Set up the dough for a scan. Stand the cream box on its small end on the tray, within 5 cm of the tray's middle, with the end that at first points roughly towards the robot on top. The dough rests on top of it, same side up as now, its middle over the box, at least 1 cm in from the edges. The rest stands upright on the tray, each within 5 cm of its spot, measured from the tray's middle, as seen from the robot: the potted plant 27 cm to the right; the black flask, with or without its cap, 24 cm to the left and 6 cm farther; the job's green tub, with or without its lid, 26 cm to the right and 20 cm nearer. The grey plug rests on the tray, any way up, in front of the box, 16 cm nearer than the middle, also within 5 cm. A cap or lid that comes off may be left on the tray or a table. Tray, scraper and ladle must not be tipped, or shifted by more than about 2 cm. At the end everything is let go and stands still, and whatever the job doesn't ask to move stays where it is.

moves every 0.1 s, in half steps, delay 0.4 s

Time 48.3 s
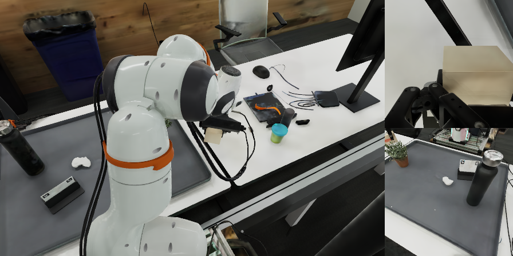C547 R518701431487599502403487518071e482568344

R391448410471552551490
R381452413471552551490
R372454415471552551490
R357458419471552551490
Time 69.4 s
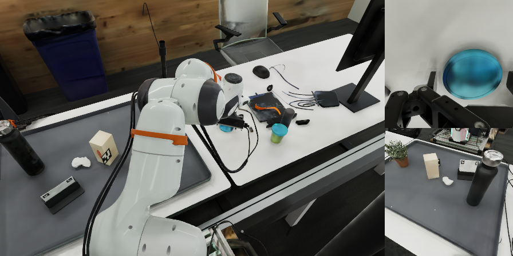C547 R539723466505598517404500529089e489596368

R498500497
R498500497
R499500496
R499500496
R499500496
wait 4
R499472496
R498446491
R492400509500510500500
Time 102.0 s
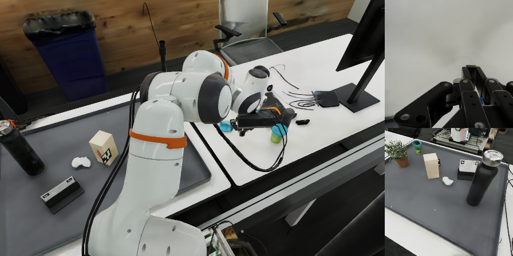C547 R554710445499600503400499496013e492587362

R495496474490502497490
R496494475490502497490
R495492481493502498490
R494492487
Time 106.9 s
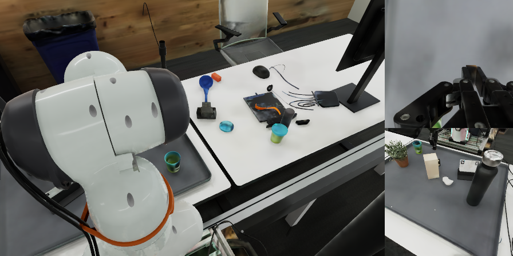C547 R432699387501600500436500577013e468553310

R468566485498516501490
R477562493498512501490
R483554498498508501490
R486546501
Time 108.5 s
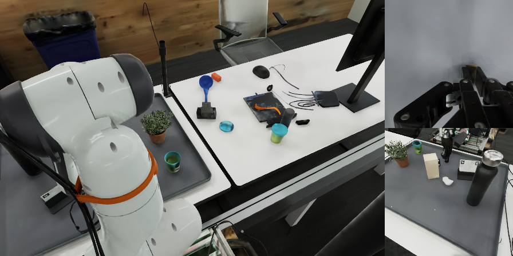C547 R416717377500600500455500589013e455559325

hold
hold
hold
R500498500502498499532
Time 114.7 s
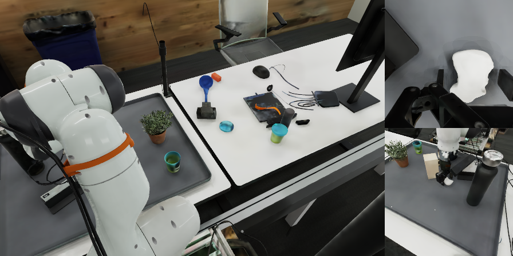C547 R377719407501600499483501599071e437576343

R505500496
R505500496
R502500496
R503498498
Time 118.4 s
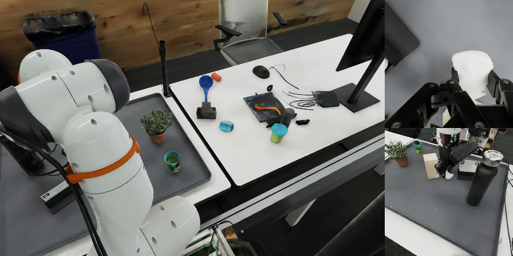C547 R376704408499600502484498599039e442569336

R502496496
hold
hold
hold
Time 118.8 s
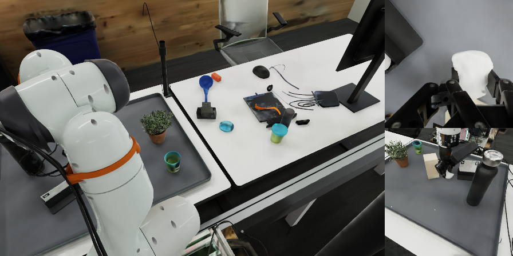C547 R377704407500600501484499599039e442569336

hold
hold
hold
R500478503
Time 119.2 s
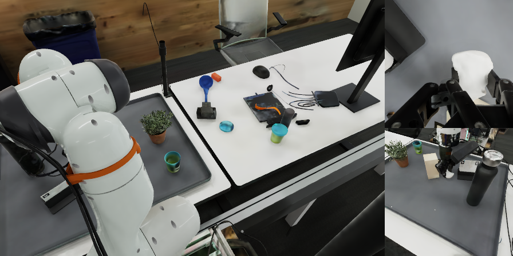C547 R377704406500600500483500599039e442569336

R501452502
R502410503
R507376505
R531364514
R557366521
R594412533
R621458540
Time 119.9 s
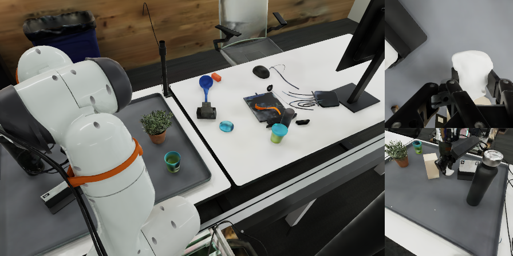C547 R377697406500600500483500599039e444566333

R620498536
R608520527
R572532517
R543536512
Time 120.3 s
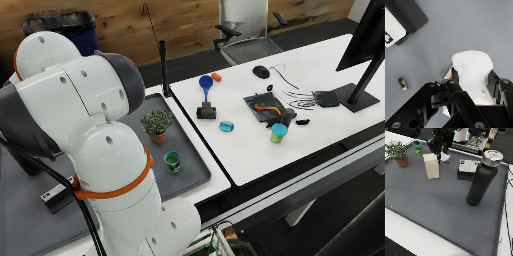C547 R388677411500600500483500599039e453560326

R517536509
R506534508
R500532510
R497530512
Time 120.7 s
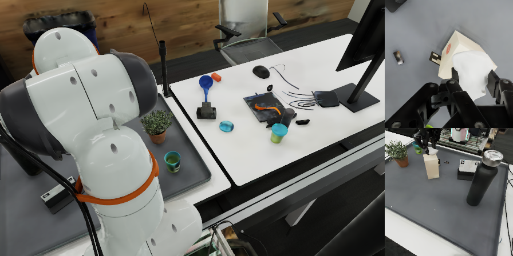C547 R402680414501600498483502599039e457559325

R497526515
R495522517
R495518517
R495514517
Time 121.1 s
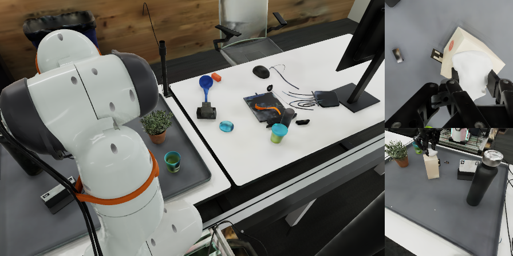C547 R404683413501600498483502599039e457559325

R495514517
R497514515
R497512512
R499510508
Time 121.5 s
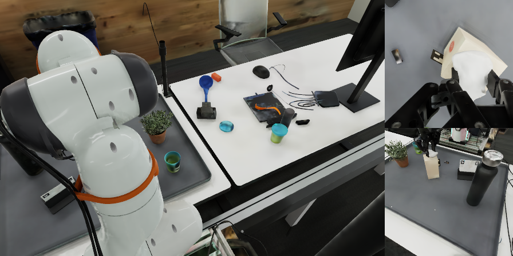C547 R404684413501600498483502599039e456559326

R498504504
hold
hold
R498500501500500500532
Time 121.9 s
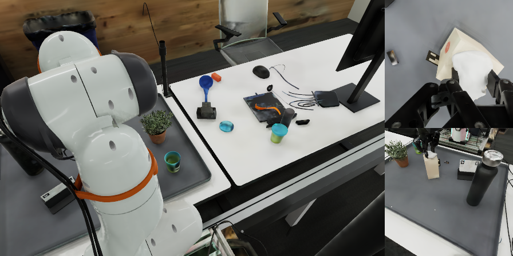C547 R403686415500600500483500599039e456559326

R498500501500500500532
R498500501500500500532
R500500500500500500524
R500500500500500500515
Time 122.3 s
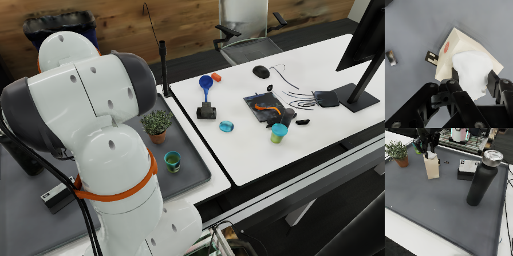C547 R403686415500600500483500599039e456560327

R500498500500500500507
hold
hold
R502470499
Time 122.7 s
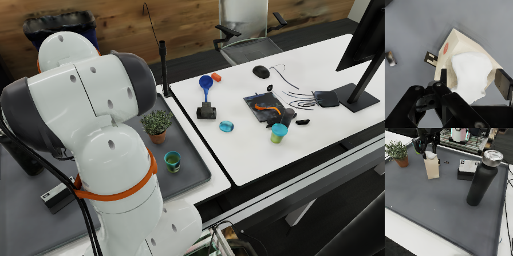C547 R403686415500600500483500599071e456560327

R502442499
R507402492
R512372480
R516372472
R518386465
R518416465
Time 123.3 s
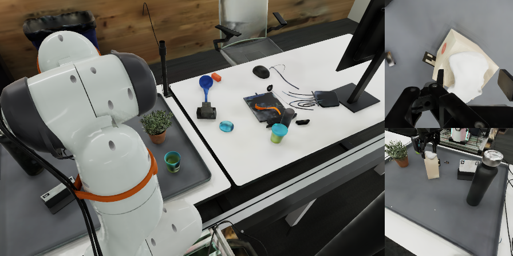C547 R402682416499600501483499599071e457559324

R517440466
R515466473
R511482479
R510492480
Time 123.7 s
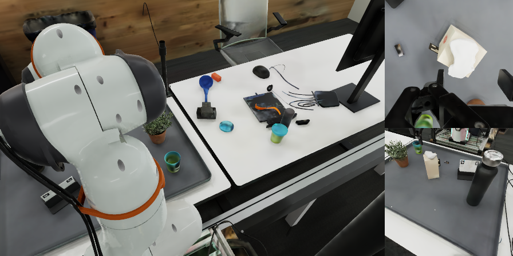C547 R404665414499600502483498599071e461556317

R509494483
R509494483
R509494483
R506494485
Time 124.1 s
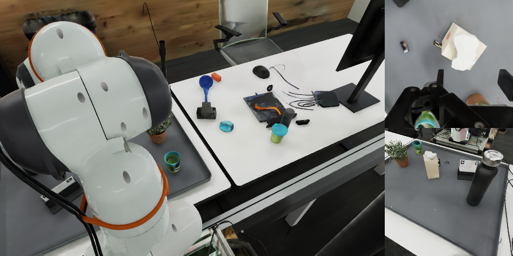C547 R405661413499600502483498599071e463555314

R504494489
R504496492
R502498496
hold
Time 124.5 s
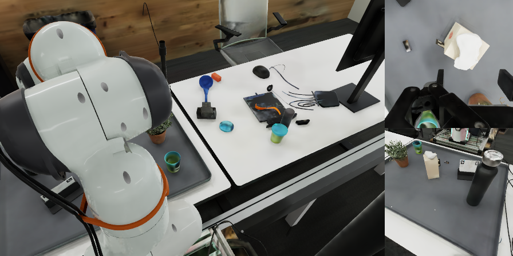C547 R405661412500600501483499599071e463555314

hold
hold
hold
hold
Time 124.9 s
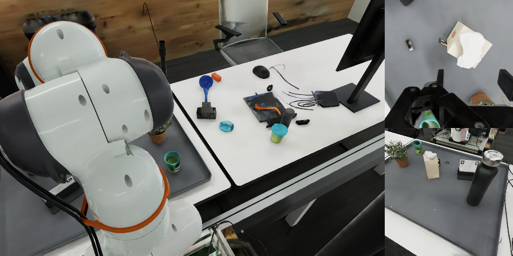C547 R406660411500600500483500599071e464554313

hold
hold
hold
hold
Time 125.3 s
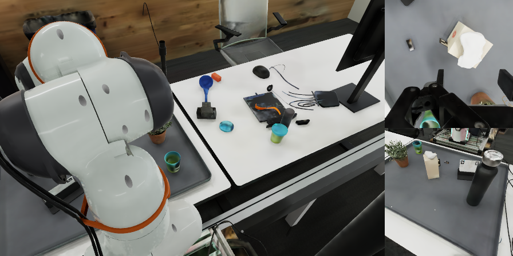C547 R406661411500600500483500599071e464554313

hold
hold
hold
hold
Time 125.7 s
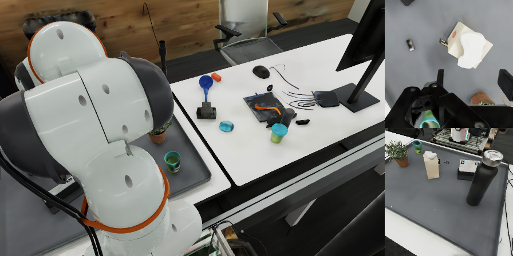C547 R406661411500600500483500599071e464554313

hold
hold
hold
hold
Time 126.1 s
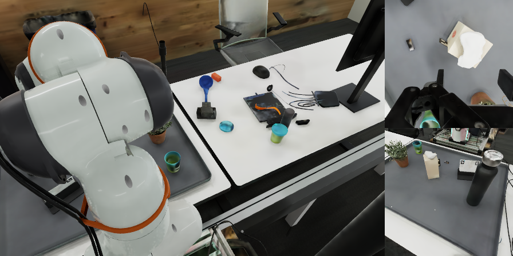C547 R406661411500600500483500599071e464554313

done
